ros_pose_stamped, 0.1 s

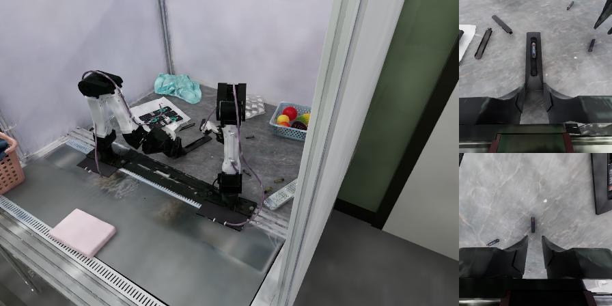R 244 -178 53, -23 28 -93, 75 66 1, 30. L 178 31 19, 87 -33 -37, -36 -93 0, 44. Camera -712 -644 902, 70 33 -64, 43 -90 0
right_pose: {position: {x: 0.2442, y: -0.1778, z: 0.0528}, orientation: {x: -0.406, y: -0.895, z: -0.081, w: 0.167}}
right_gripper: {position: 0.0301}
left_pose: {position: {x: 0.1784, y: 0.0312, z: 0.0192}, orientation: {x: 0.815, y: -0.151, z: 0.550, w: 0.099}}
left_gripper: {position: 0.0436}

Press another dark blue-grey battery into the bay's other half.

right_pose: {position: {x: 0.2431, y: -0.1783, z: 0.0495}, orientation: {x: -0.406, y: -0.895, z: -0.077, w: 0.171}}
right_gripper: {position: 0.0310}
left_pose: {position: {x: 0.1783, y: 0.0312, z: 0.0193}, orientation: {x: 0.815, y: -0.151, z: 0.550, w: 0.100}}
left_gripper: {position: 0.0000}
